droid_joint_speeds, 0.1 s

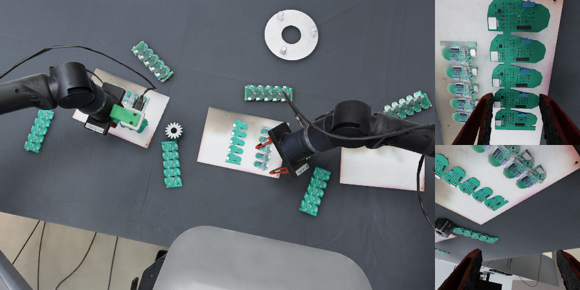R joints 23 147 -65 1 -61 126, 323 -38 101, -26 49 -83, -77 -63 -13, 55. L joints -21 121 -63 17 74 42, 370 322 52, 0 -8 -100, -98 20 -2, 36. Camera 213 51 919, 15 3 -99, 17 -98 0

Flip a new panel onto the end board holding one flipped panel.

[-0.14, -0.23, 0.73, -0.81, -0.97, -0.39, 0.35, 0.17, 0.05, -0.15, 0.24, -0.04, 0.15, 0.70]
